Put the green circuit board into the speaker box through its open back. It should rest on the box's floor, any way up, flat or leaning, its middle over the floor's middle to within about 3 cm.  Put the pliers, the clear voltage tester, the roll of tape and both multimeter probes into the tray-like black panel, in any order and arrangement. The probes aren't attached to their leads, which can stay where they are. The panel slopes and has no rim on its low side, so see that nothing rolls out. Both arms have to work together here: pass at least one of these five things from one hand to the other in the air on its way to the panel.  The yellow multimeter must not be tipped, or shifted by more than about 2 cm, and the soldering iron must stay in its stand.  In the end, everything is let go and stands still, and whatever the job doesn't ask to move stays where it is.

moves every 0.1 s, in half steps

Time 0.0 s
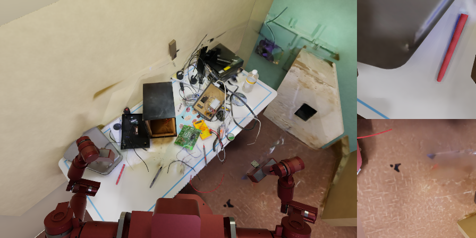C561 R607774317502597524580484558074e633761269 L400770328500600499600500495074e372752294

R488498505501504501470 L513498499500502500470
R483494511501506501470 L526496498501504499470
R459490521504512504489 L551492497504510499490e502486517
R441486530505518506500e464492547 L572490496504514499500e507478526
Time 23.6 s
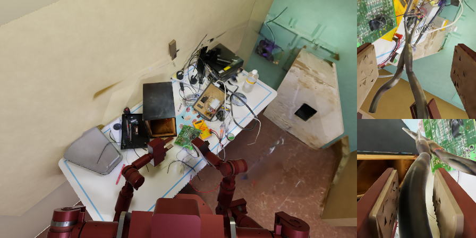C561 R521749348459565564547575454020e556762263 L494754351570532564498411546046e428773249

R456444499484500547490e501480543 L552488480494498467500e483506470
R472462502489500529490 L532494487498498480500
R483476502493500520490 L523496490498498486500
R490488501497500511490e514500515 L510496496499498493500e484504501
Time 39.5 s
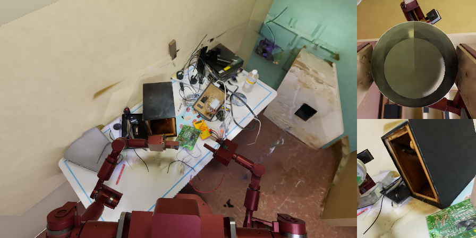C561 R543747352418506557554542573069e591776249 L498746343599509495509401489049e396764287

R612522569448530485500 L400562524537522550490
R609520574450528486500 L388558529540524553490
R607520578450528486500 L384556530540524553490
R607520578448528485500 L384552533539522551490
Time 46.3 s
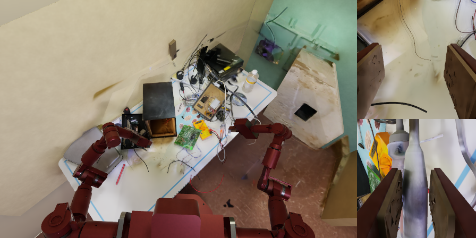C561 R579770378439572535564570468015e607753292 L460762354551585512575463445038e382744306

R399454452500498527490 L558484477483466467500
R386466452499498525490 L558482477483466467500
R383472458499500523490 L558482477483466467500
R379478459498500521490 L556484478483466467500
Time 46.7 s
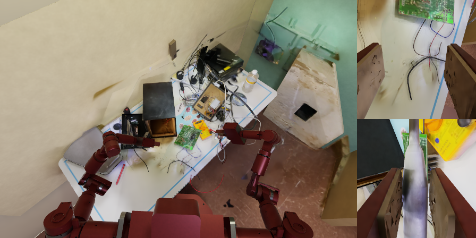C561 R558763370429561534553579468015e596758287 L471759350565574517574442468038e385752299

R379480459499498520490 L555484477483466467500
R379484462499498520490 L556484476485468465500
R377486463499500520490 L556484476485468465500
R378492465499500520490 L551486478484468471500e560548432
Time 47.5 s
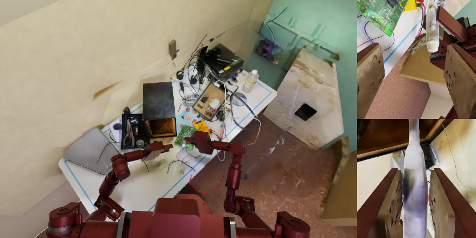C561 R509760356415542533532589468015e567764270 L491753342580547537546412512038e404770275

R461506493501500504490e516514488 L513496493496492493500
R485504498 L506498497
R496502498
hold
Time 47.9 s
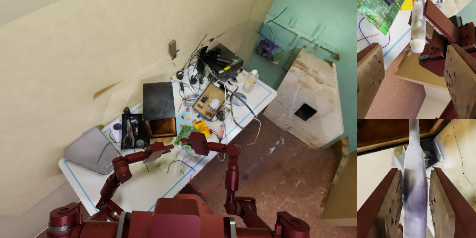C561 R505760355415540533531590469015e569766269 L492752342580545539544411514038e406771272

hold
L514506506
L526512511
L546520518501502499500
L558528525
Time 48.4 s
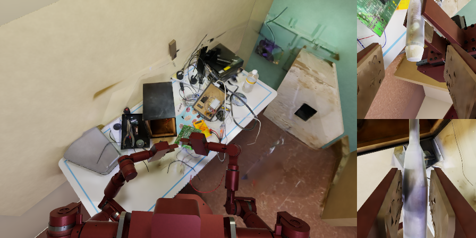C561 R505760355415540533530590469015e569766269 L499756345581545538543411513038e409771273

L549524521e505492517
L535516514e492492521
L515508511
L504502504
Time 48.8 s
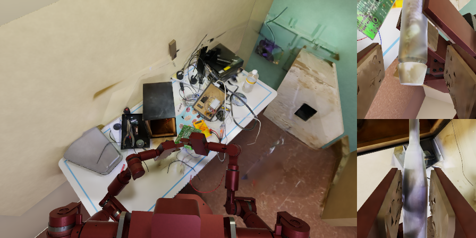C561 R505760355415540533530590469015e569766269 L506759347581545538543411513038e410770275

hold
hold
hold
L500500500501500501463
L500500500500500500463
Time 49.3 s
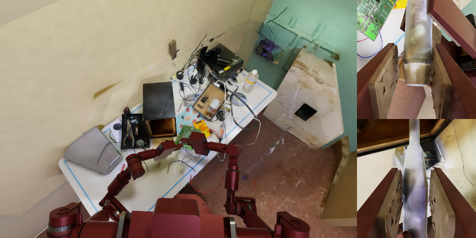C561 R505760356415540533530590469015e569766269 L505759347581545538543411513019e410770275

L500500500500500500483
L501500499500500500483
L500500500500500500483
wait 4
R500500500500500500531
R500498500500500500531
R500500500500500500516
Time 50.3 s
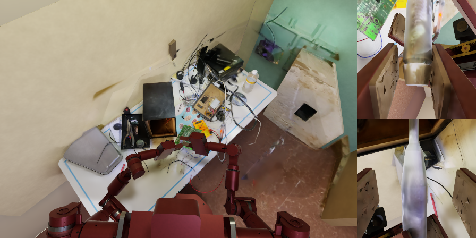C561 R505760356414540533530590469046e569766269 L505759347581545538543411513018e410770275

hold
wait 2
R509494498
R516492494
R532488487499498499500
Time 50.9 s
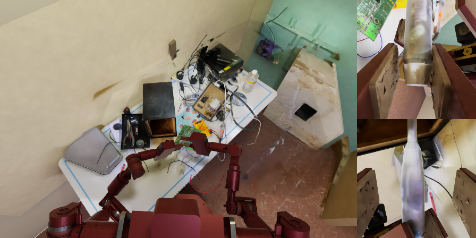C561 R508760354415541532531590468046e571766269 L505759347581545538543411513018e410770275

R543482482500498497500e546510509 Le481496509
R563490474505492482500e568508524 L504506499504500507490e484492518
R578500467509484465500 L504514499506500516490
R588504463512478457500 L513528496507498529490
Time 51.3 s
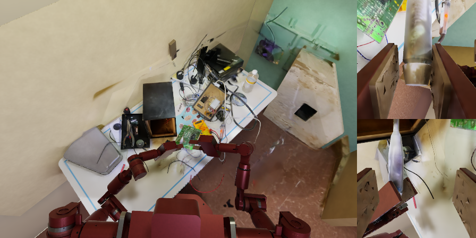C561 R520758349418550528544586473045e581767273 L506761347578548539548413511018e408769277

R591506460513476452500 L519538497511496542490
R594506460514476450500 L522548494517496555490
R597504460514476450500 L523554493520498563490e548454562
R597504460512476451500 L493548490518498565490e534452564
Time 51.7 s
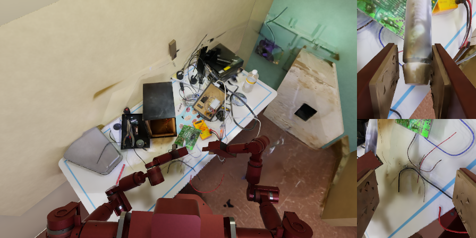C561 R542760339440577520578562494045e597761284 L509772345550572548581442504018e418762287

R598504459512476451500 L461540493521496565490
R598504459514474450500 L417532486519496559490
R598504462514474450500 L388520481517496555490
R594504463512478454500 L372512482514496544490e449496522
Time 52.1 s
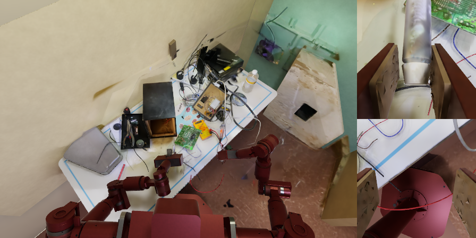C561 R562761330468592520594530515045e609756290 L491778341516579559598480501018e419758292

R588504463512480457500 L371504480510498534490e434500517
R571504471510482464500 L366502490509498530490
R558504477506486471500 L367502494509498527490
R540502485504490480500e544478506 L372506514509498527490
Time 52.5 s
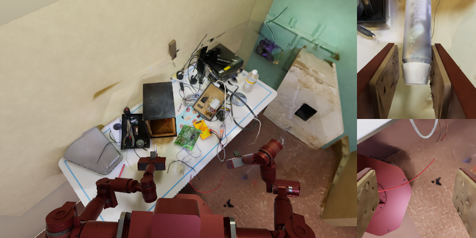C561 R576762324488597523596505528045e618752291 L464777340498576565600502501018e404758294

R526500490503494486500e539480505 L377512531507498526490
R514500495502496493500 L403516557506498519490e425494495
L427520577505498514490e439490499
L459526600504498507490
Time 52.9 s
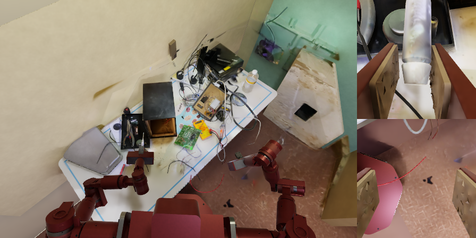C561 R579762323492597524595500530045e623750292 L446781353487573567599515503018e390757294

L478530618
Re517490504 L488526611
Re520488504 L493522599
L497526571
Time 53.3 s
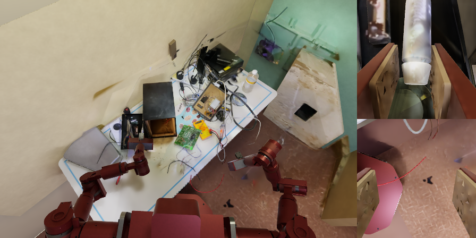C561 R579762323492597524595500530045e624749292 L443787375486572568599516503018e388752299

L498532545
L498536521
L497534506
L497522500
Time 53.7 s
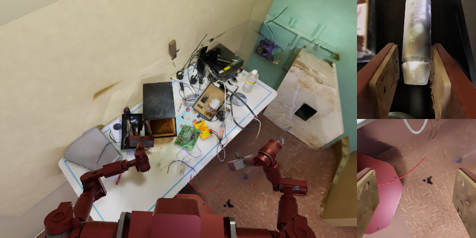C561 R579762323492597524595500531045e625748292 L443792379487572568599516503018e388751300

Re513492502 L500508500
Re513492502
hold
hold
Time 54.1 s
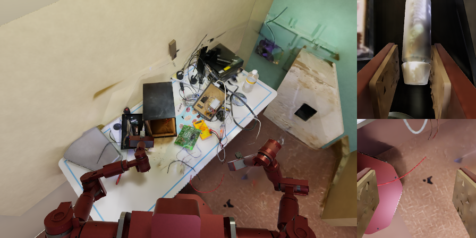C561 R579762323492597524595500531045e626748293 L443793379487572568599516503018e388752300

hold
hold
hold
hold
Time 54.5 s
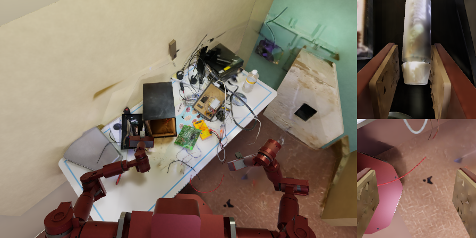C561 R579762323492597524595500531045e626747293 L443793379487572568599516503018e388752300

hold
L500500500500500500514
L500500500500500500507
hold
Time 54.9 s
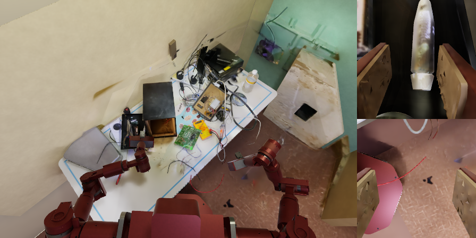C561 R579762323492597524595500531045e626747293 L443793379487572568599516503027e388752300

hold
hold
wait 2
L500488494
L502476490
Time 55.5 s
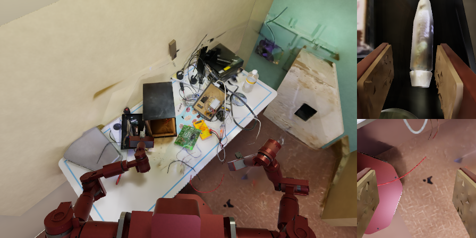C561 R579762323492597524595500531045e626747293 L443792378487572568599516503026e388751300

L504460475500504503500
L506446462500508506500
L507456439504524516500
L509470421507538523500
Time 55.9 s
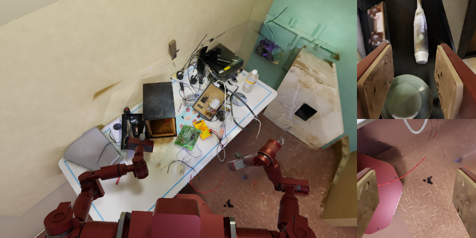C561 R579762323492597524595500531045e626747293 L445782368490570571597524490026e386751300

L521480416509546527500
L533482421509548530500
L564486436507552531500
L589490449508556533500
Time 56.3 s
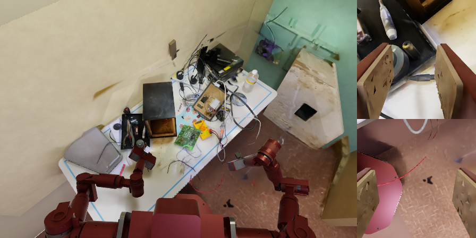C561 R579762323492597524595500531045e626747293 L455780352502565576578546458026e385750299

L608494464508554533500e560500518
L619496476510552532500e573496520
L625496480509552530500
L625494483509552530500
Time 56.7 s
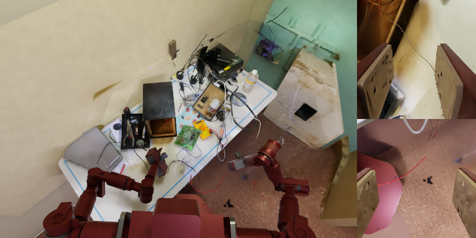C561 R579762323492597524595500531045e626747293 L480779347517563576543564437025e398747305

L624488484509550530500
L620482483509550530500
L600472485509542524500e565460524
L580468487508534520500e554464518
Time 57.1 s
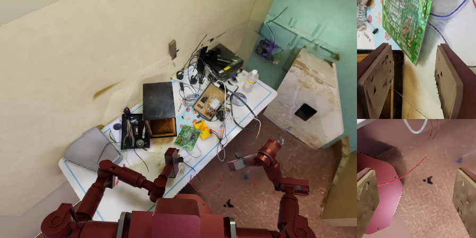C561 R579762323492597524595500531045e626747293 L503775343529563572506574433025e413739312

L554476491504524513500
L536482494502516509500
L516492496501508504500
L504496499
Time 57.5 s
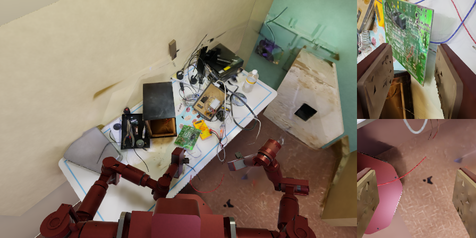C561 R579762323492597524595500531045e626747293 L509772342533564570496575434025e418734313

hold
hold
hold
L498512504506500497532
L497522508512500495532
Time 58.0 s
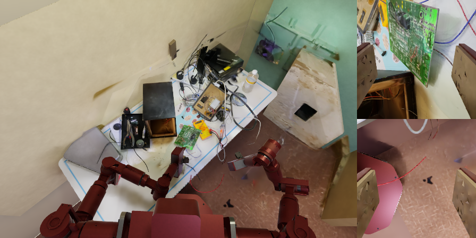C561 R579762323492597524595500531045e626747293 L509773343534560572497577437053e416736313

L492540518522502491509
L490556525530502486500
L497558535526502487500
L509550543520502492500
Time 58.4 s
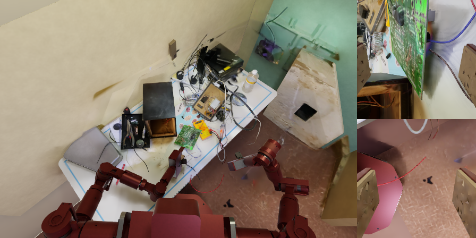C561 R579762323492597524595500531045e626747293 L509784349540544581503587451057e411743309

L520536549511502498500
L526526552
L522514542
L514508530
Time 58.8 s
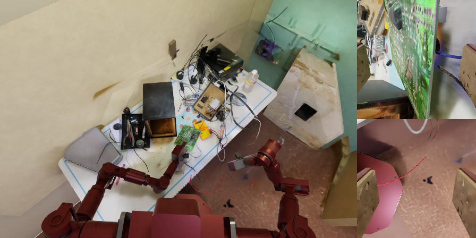C561 R579762323492597524595500531045e626747293 L513789359540541582503589454057e414743309

L507504513
hold
hold
hold
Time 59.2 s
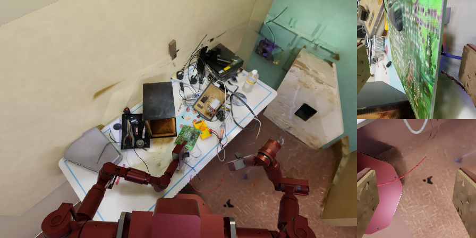C561 R579762323492597524595500531045e626747293 L513789360540541582503589454057e414742309

L501496504504500496460
L500492508509500495460
L498486507515500492467
L498480504517500489479
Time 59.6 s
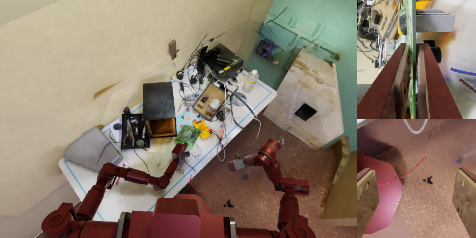C561 R579762323492597524595500531045e626747293 L514786362543531585508592462003e414743308

L499482501519500491500
L499482501519500491500
L499482499519500491500
L499482499517500492499
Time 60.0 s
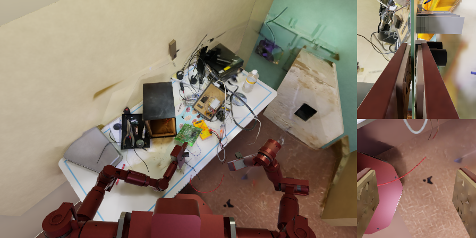C561 R579762323492597524595500531045e626747293 L514782361545517588515596474002e414746306

L500490500509500495499
hold
L499492490
L498484480
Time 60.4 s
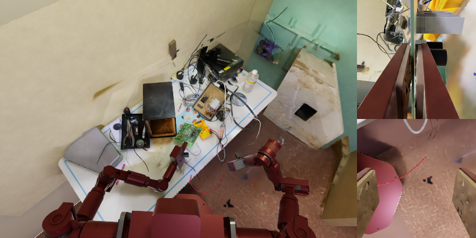C561 R579762323492597524595500531045e626747293 L513781360545514588516596477002e414747306

L495476456
L490472436
L481476414
L475480401499498499499
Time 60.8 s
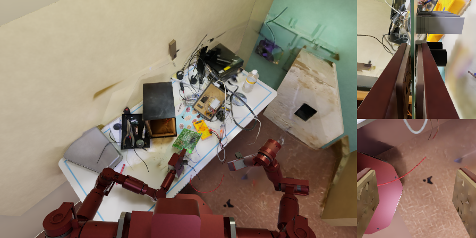C561 R579762323492597524595500531045e626747293 L511776348545514588516596477002e412749304

L457486417496486493499
L439488439493478487499
L415492467491464478499
L396496484488454473499
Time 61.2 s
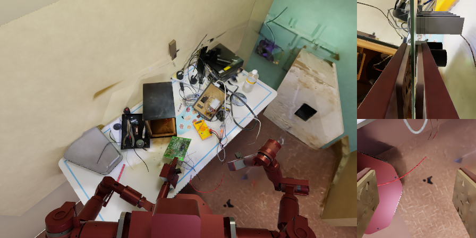C561 R579762323492597524595500531045e626747293 L496773334527514595533591477002e410758294

L402496497490460477499
L416494503492468480499
L440494506493478487499
L462496505496486493499
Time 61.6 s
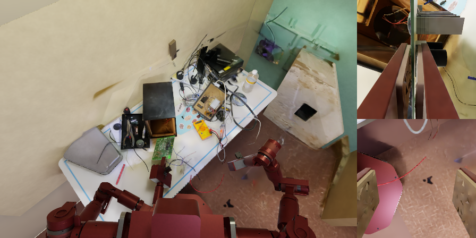C561 R579762323492597524595500531045e626747293 L480772335509517598549585481002e407762289

L481498503499494496499
L496498501
hold
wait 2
L501502513500496500499
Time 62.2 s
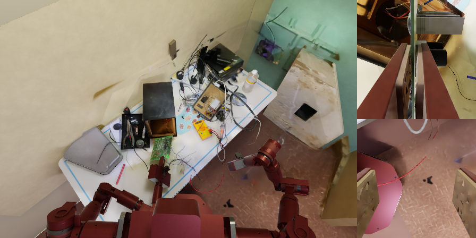C561 R579762323492597524595500531045e626747293 L479772336507518598550584481002e407762289

L505506526499492501499
L508512550497486503499
L510514570497482503499
L511514580497480503499
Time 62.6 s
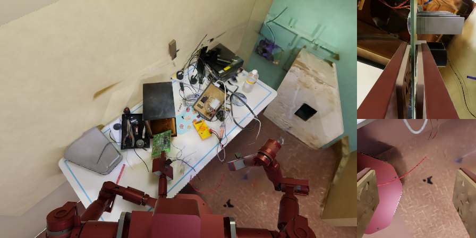C561 R579762323492597524595500531045e626747293 L480775347495520598550585485002e413760290

L512516581496478504499
L508518580497484508499
L505518577497492514499
L498518575495498518499
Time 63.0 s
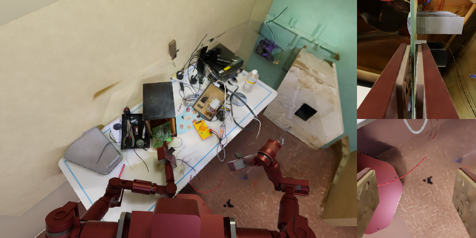C561 R579762323492597524595500531045e626747293 L481779364484522596545589487002e421756294

L495516572495502518499
L493514569498504515499
L493510566499504514499
L493506563498506513499
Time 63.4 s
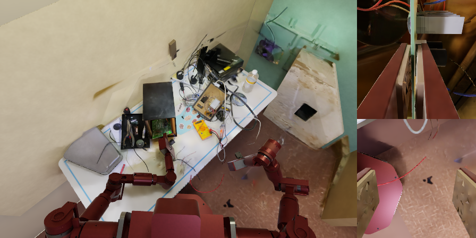C561 R579762323492597524595500531045e626747293 L480782378484523596534593484002e421751299

L492504562498506510499
L489504559500506508499
L486504556500508508499
L487502545500508506499
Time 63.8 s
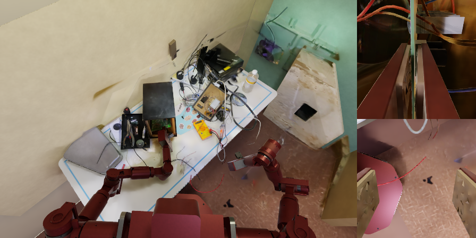C561 R579762323492597524595500531045e626747293 L478783390488523597528594481002e419748303

L487502536501506504499
L492502518
L498500504
hold
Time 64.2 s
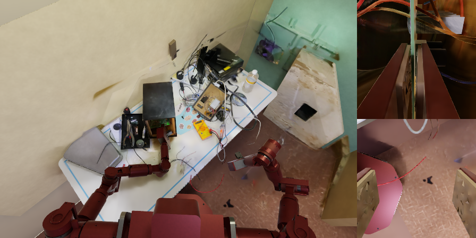C561 R579762323492597524595500531045e626747293 L476784393490522597525595481002e417747304

hold
hold
hold
L500500500499500501540
L500500500500500500540
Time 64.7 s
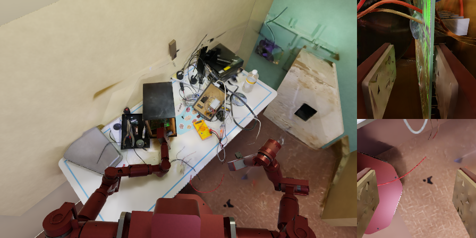C561 R579762323492597524595500531045e626747293 L476784393490522597525595481032e417747304

L499500501500500500540
L500500500500500500529
L500500500500500500513
hold
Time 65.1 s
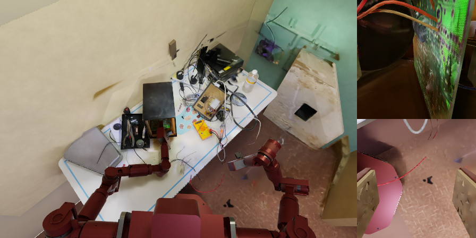C561 R579762323492597524595500531045e626747293 L476783393490522597525595481070e417747305

hold
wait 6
L501496486
L503494473
L505490452
